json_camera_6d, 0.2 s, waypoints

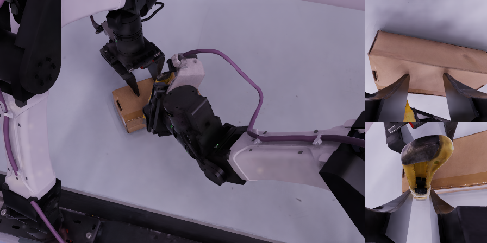R -60 -28 747, -46 -50 73, 87 -9 49, 25. L -87 -88 820, 0 52 86, 78 -54 33, 51. Camera 723, 0 -51 -86
{"right": {"position": [-0.060, -0.028, 0.747], "rotation": [0.177, -0.859, -0.481, 0.867, -0.094, 0.489], "gripper": 0.025}, "left": {"position": [-0.087, -0.088, 0.820], "rotation": [-0.630, -0.665, 0.401, 0.777, -0.538, 0.327], "gripper": 0.051}}

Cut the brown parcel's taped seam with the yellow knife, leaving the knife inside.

{"right": {"position": [-0.078, -0.053, 0.719], "rotation": [0.246, -0.812, -0.530, 0.834, -0.101, 0.542], "gripper": 0.000}, "left": {"position": [-0.086, -0.081, 0.821], "rotation": [-0.612, -0.678, 0.407, 0.791, -0.523, 0.318], "gripper": 0.050}}
